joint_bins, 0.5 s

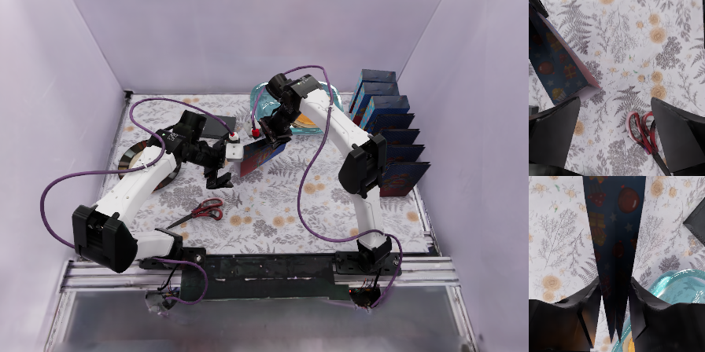R joints 37 124 125 -79 -30 -84, 334 11 179, -15 50 -85, 84 52 16, 29. L joints -20 69 60 -52 44 61, 218 121 192, 9 -77 -64, -99 0 -13, 88. Camera -220 27 942, 49 0 -87, 2 -100 1

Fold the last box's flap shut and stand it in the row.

126 117 112 121 144 145 0 153 113 122 92 140 164 245
